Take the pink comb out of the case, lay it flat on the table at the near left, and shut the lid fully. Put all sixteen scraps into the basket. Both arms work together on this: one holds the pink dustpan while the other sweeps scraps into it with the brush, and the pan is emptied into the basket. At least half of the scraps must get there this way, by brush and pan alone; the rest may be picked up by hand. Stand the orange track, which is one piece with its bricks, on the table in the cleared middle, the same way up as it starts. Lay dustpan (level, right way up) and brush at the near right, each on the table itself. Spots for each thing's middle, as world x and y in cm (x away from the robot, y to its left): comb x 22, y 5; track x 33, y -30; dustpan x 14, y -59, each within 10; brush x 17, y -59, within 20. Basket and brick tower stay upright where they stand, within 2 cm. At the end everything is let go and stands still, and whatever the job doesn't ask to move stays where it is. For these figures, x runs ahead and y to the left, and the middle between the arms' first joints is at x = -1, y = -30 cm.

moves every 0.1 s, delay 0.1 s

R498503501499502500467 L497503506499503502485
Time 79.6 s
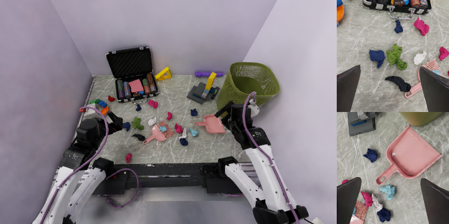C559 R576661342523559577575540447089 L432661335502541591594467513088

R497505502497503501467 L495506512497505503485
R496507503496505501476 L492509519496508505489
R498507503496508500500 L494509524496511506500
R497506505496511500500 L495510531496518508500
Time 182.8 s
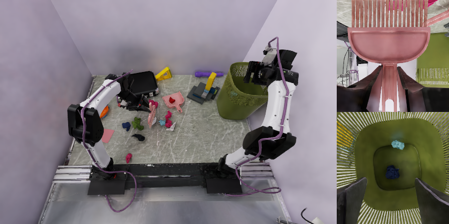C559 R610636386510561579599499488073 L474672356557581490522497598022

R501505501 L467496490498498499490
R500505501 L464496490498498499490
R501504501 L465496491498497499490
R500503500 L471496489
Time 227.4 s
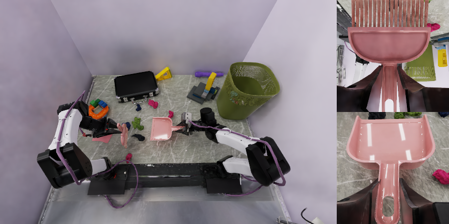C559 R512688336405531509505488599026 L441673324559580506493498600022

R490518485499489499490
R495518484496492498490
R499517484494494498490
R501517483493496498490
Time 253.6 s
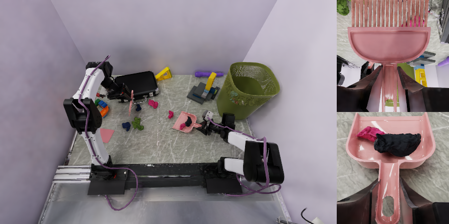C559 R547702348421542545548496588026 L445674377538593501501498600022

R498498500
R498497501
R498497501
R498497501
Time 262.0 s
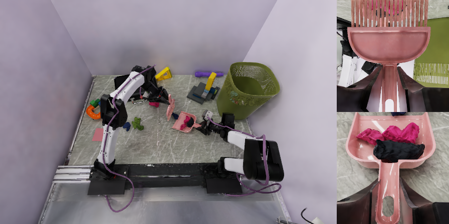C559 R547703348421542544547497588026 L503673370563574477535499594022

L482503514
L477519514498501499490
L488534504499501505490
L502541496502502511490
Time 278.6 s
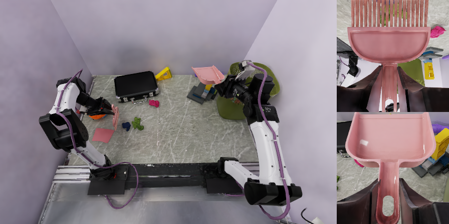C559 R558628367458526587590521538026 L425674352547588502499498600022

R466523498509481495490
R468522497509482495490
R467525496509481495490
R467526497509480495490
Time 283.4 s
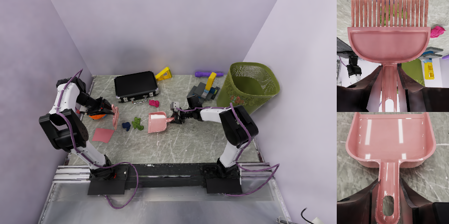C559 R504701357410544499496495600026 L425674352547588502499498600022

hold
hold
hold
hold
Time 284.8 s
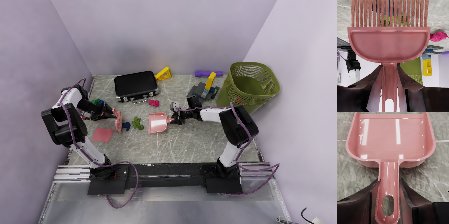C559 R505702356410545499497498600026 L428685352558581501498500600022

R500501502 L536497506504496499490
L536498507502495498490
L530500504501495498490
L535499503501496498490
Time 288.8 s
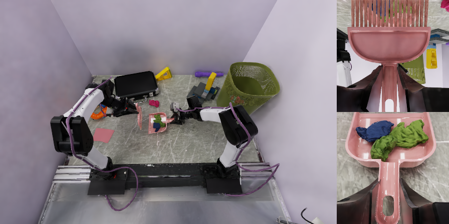C559 R505702356411545498496496600026 L459674354560580503494500600022

L499499501
hold
hold
hold
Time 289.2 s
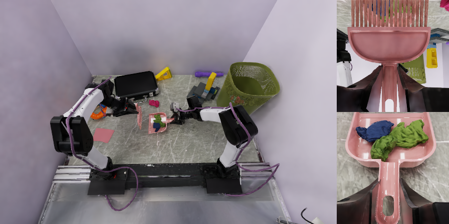C559 R505703356411545498496496600026 L458674354560580504495499600022

R501497500499500502490
R501494500499500504490
R502488500499500510490
R502482499499499515490
R505469500499500522490
R505456501499499527490
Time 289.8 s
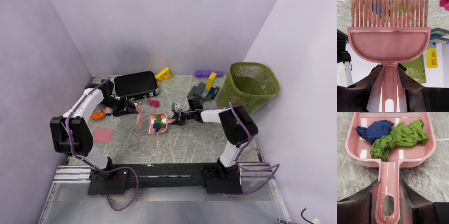C559 R506704355409542500499498600026 L458673354559580504495498600022

R505441503502502527490
R505428504505503526490
R507420504507505523490
R510416505509507518490 L501500500
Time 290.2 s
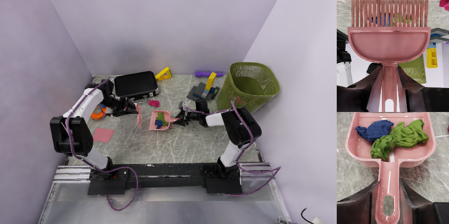C559 R510698356404527507509505599026 L458673354559580504495498600022

R513419505508509513490 L503500500500502501490
R515425503506511509490 L504499500501503502490
R512445502504509506490 L504499500501503502490
R515455502501511504490 L507498500502505504490
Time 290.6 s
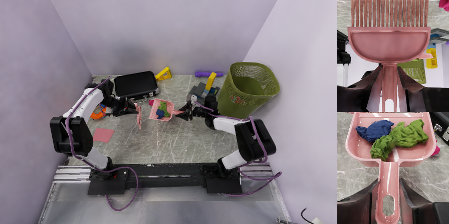C559 R514677358403514519519498598026 L458673355559581505495498600022

R518461502498513503490 L509498499502507505490
R521456502497516502490 L511498499503508507490
R518460501499512502490 L508500498502507506490
R517456502499513502490 L509501498501508507490
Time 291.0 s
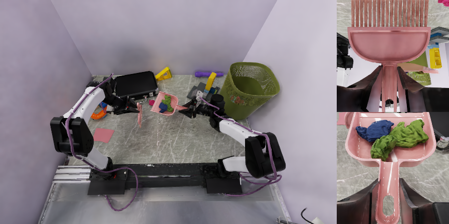C559 R518667358406513531532499595026 L460672355555583505500494600022

R518454505499514502490 L510501497502510509490
R521445507500517503490 L513500499503512510490
R517447506503513503490 L511504498501510509490
R518444505504513503490 L510507498500510509490
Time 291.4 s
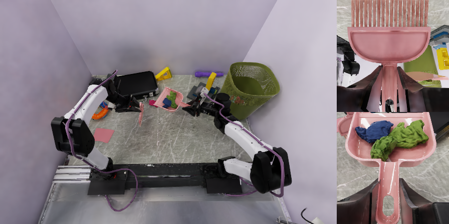C559 R523659358411514544544502590026 L463669355550587505509489599022

R519446505502514503490 L510508497501510510490
R522442505501517503490 L512506499502512512490
R518447503503513503490 L510506499502510510490
R520445502504514503490 L511507499502511510490
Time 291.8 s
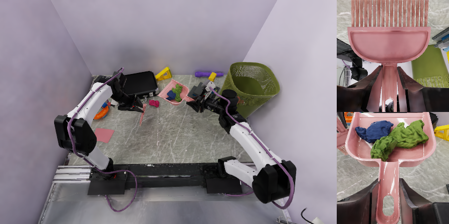C559 R528648360418515555556502583026 L467669354543590504519487597022

R522447502503515503490 L510510498502511511490
R526443502502518502490 L511509500503512513490
R531437502504519502490 L515509500505514514490
R535437501504520502490 L516510499506514514490
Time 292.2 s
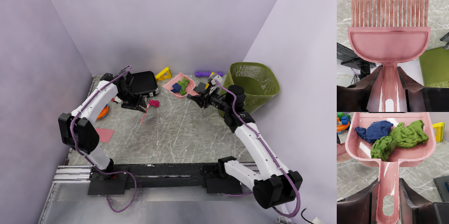C559 R533638362427516566567503574026 L471669354535594504530484594022

R535444500504519502490 L513511499506513514490
R538450500502520502490 L512513500506513514490
R540453499502520502490 L514513502507514514490
R539455498503519502490 L512513503507513513490
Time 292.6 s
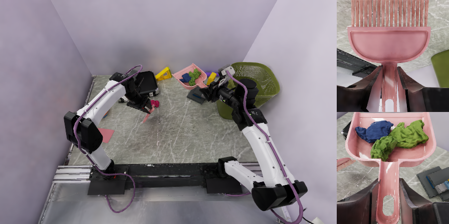C559 R542627364441517579580503560026 L476670353526596507545482588022

R541457499503519501490 L514514503507513514490
R542460498503519501490 L515514503508513514490
R542462499503518501490 L516513503509513513490
R544465500503518501490 L516514503509513513490
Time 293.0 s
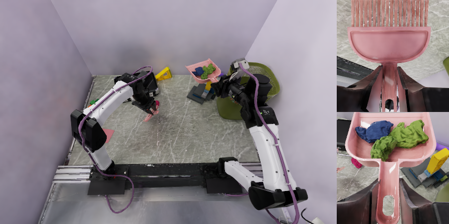C559 R555620365457519588590503543026 L481671352517598511557481580022

R545470501502517500490 L516514504510513513490
R544472501502517500490 L517514507511513512490
R545472501503517499490 L519515507512513512490
R545471501503516499490 L520515508513513512490
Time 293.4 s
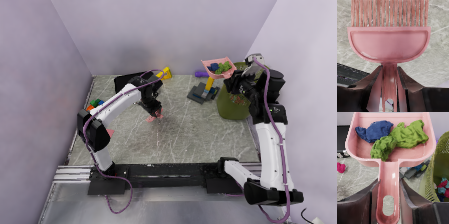C559 R569617367475523594597503525026 L487674350509598516569482570022

R546471501504516498490 L521514508513513512490
R547472501504516498490 L521515508514512511490
R546474500504516497490 L522515507514512511490
R546475500503515496490 L521515506515512511490
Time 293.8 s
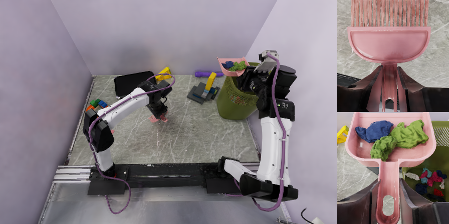C559 R584615369493527596600503506026 L493677349503597525579482559022

R543484501502512496490 L524519504516513512490
R540494501501509496490 L527522503517514513490
R527496500502505496490 L521521503514512512490
R518498500502501496490 L522525500515512513490
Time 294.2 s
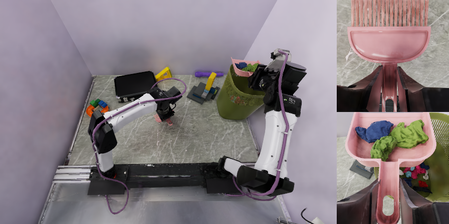C559 R598617370508531595600503491026 L501679348501593537587481545022

R512502501502498497490 L524527498517513514490
R508499501504501509490 L528530495520515515490
R504494502507505522490 L534532491522516515490
R498486503512510539490 L535532488523516514490
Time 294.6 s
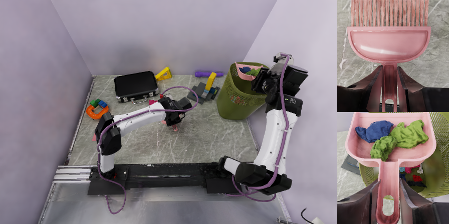C559 R603622369512536593599505486026 L509684344499587548594485529022

R494482503514514553490 L533530490524515512490
R494481503514512546490 L523523497520510510490
R493478504515513549490 L522522497520509509490
R492478505516514552490 L523521495521509508490
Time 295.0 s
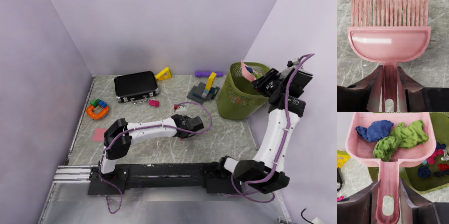C559 R604624369513537592584545470026 L520691337502579561599490510022

R493477504515512545490 L520520494519508508490
R494474503516514549490 L520526490518509508490
R493471503517514549490 L518527492517508507490
R494471502517513545490 L513526497516505506490
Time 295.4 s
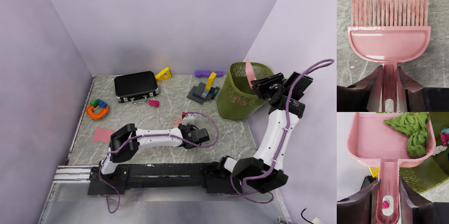C559 R604626369512539591548578460026 L528695332506571571600493499022

R493469500517513545490 L508526502514503506490
R493465499518513543490 L504524504511501504490
R493464498518513541490 L501523506509500504490
R494465498517509531490 L498520505508500503490
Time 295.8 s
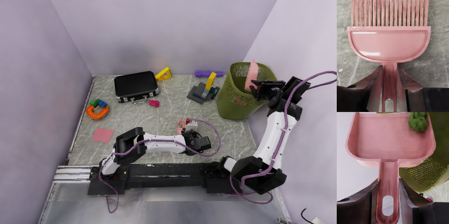C559 R604627370511540591501591459026 L531701330507566575600496494022

R495467498515507524490 L498519504507500503490
R496467498514505518490 L497518504507500504490
R496469498513504515490 L498517504507499504490
R495470497513503513490 L498518503506499504490
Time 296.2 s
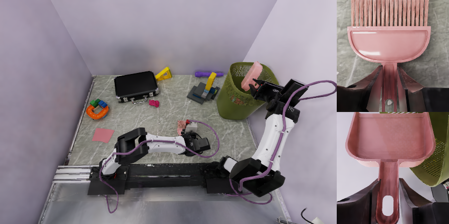C559 R603626371511539591472590465026 L531705331508565576600496493022

R495471496512503513490 L497519503506499504490
R495471496512502511490 L497517503506499503490
R495471496512501507490 L496514502506499503490
R494472497511499503490 L495512502506499503490
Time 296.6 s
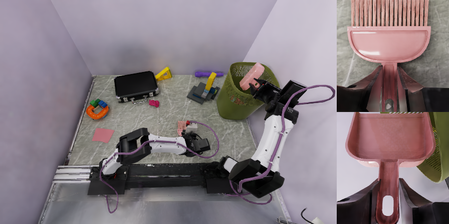C559 R603626371512539591458585469026 L532707331507565576600496493022

R494472496510498500490 L495511502506499504490
R494472497510498498490 L495511502506499504490
R494472496510497497490 L495510502506499504490
R494472496510497496490 L495510502506499504490
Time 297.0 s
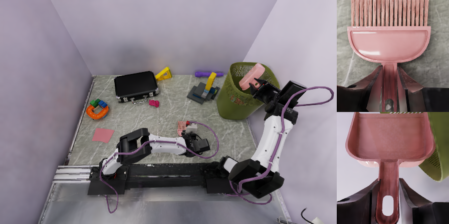C559 R603625371512539592454584471026 L532708331507564576600496493022

R494474497509497496490 L495509503505499503535
R497480498507498497490 L496505502504500502535
R499487499504499498490 L498501502502500501532
R501493500
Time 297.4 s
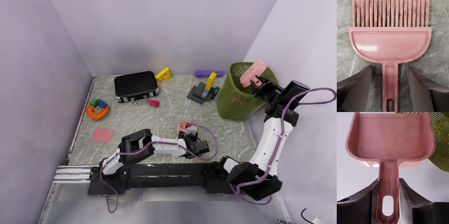C559 R602620370510532594457587476026 L530710332505561579600500494055

R501496500
R501497500
R501497500
hold
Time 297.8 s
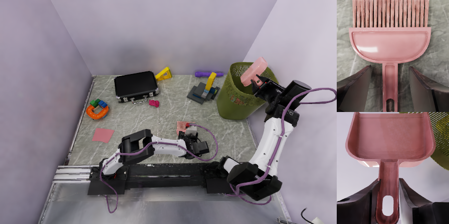C559 R602619370510530595457587477026 L530710332505560580600500494056

hold
R501503501
R501504501
R501504501
R501504501
R501504501
R501504501
R501504501
R501504501
R501503501
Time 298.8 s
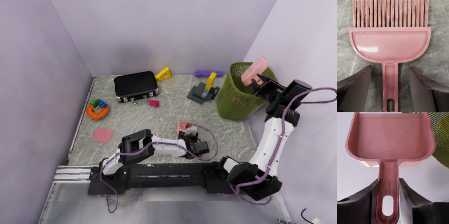C559 R602618370510529595458588477026 L530710331505560580600500494056

R501503500
R500502500 L501498500
L501498500
L501498501
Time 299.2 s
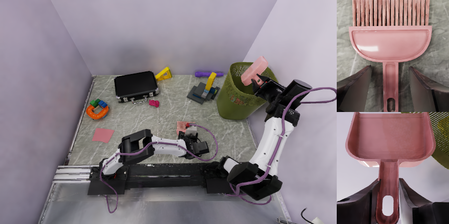C559 R602618370510530595457588477026 L530711331505561579600501493056

L502498501
L502498501
L502498501
hold
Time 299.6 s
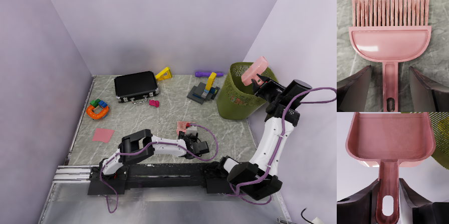C559 R602618370510530595457588477026 L530710331505561579600500493056

hold
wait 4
R500500500499496488490 L500493500
R500500500498493475490 L500486500
R500500500495487456490 L499471500
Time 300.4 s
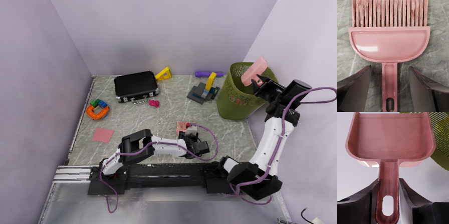C559 R602619370510531595460589476026 L531710331505561579600500493056

R500498500494482442490 L498459500
R501497500495485450490 L498461500
R500499499495485450490 L486460505500497497510
R500502499494485450490 L473465509498495497510
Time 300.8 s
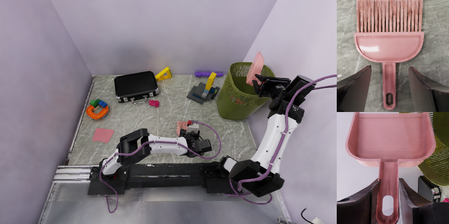C559 R603618370511530595504595470026 L531702332505561579600501493057

R500502500494485450490 L465471512497494498507
R500500501494484449490 L456481514496492499500
R501501500494484449490 L453492513495492499500
R502501500494484449490 L450501511494491500500
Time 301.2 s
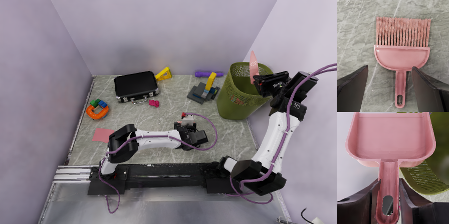C559 R602618370510530595548582469026 L523693337502562579600497500066

R502500500496488460490 L461503506495493499500
R502500500496490465490 L464501507496493498500
R503499500497491468490 L463500508496493497500
R502497500497491468490 L457500510495492497500
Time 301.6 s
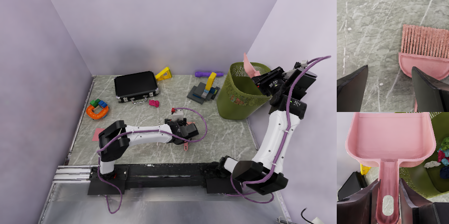C559 R602619370509530595577558474026 L510693341495565576600499508066

R502496501498492474490 L466498509497493496500
R496495500499492481490 L468498510497494495500
R491494499500491486490 L468500509497494496500
R486493498501489490490 L461502511495493496500
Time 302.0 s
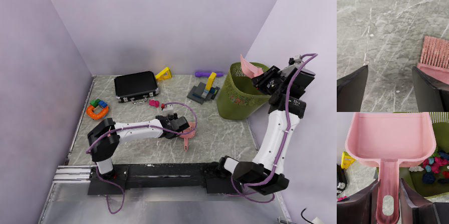C559 R602619369509531595589539479026 L499692345490568573599496517066

R487492498501491492490 L468500509496495497500
R481490497502488493490 L469500508497495497500
R474488496502485492490 L468501508496496497500
R468487495503482491490 L461502510496495498500
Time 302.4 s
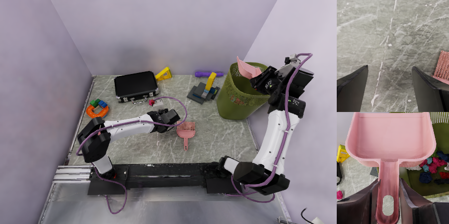C559 R600620369505532595593534484026 L488691350486571569596494526066

R472487495503484493490 L468502509496496498500
R470487495504484492490 L469501508497496498500
R468487495504483492490 L470502508496496498500
R462486495505481491490 L461503510495495498500
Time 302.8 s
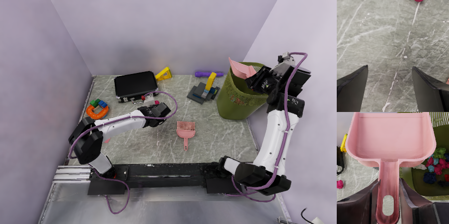C559 R593619369494533594596529496026 L477690354482573565594493534066

R469486495505484493490 L469503508496496498500
R469487495505484493490 L469503507496497498500
R467487495506484492490 L470503506496497498500
R461487496506482491490 L462503509495496498500
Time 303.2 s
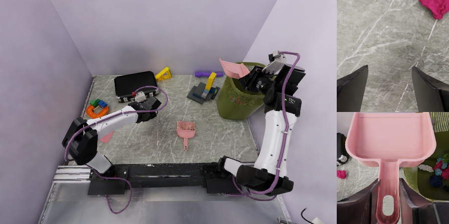C559 R585619369483532593597524509026 L466689359478576561591493541066

R467488496506484493490 L470503507497497498500
R469488496506485493490 L471503507496497498500
R469488496506485493490 L471503507496498498500
R463489497506483492490 L464503511495496497500
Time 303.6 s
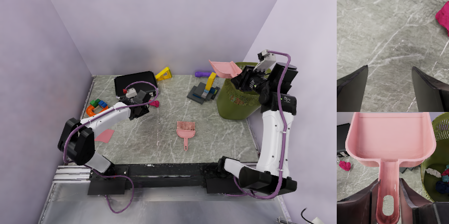C559 R576618369473532591596519522026 L454689363475579556587493548066

R468489497506485493490 L471502509497497498500
R468493493505486493490 L474500510497497497500
R466497491503487492490 L475498512497498497500
R458500488502486491490 L467496516497496497500
